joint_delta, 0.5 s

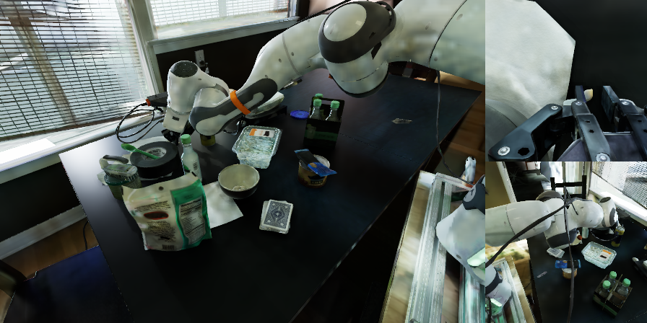R joints -17 83 42 -50 -75 141 -128, 876 38 15, 47 -12 -88, -26 -97 0, 24. Camera 192 502 480, 51 -63 -59, -79 -61 -4

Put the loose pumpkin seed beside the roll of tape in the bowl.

R517508483524514515495500
